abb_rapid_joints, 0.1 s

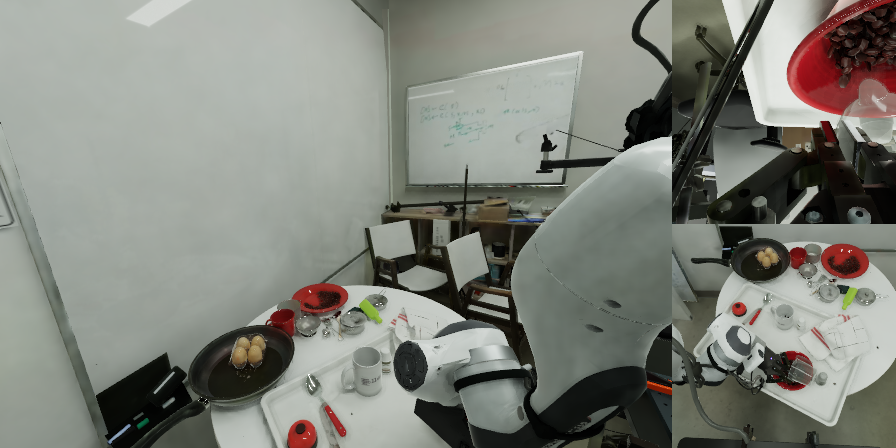R joints 57 61 -38 -122 2 135 134, 401 -46 101, -31 -72 -63, 92 -38 -3, 7. Camera 388 543 640, 55 -80 -24, -83 -55 -6
MoveAbsJ [57.3,61.4,-37.8,-122.0,1.7,134.9,134.5], vmax, fine, tool0;
g_MoveTo 7.3;

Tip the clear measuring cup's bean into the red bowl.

MoveAbsJ [58.7,69.5,-38.1,-111.7,-1.0,121.6,137.9], vmax, fine, tool0;
g_MoveTo 0.0;
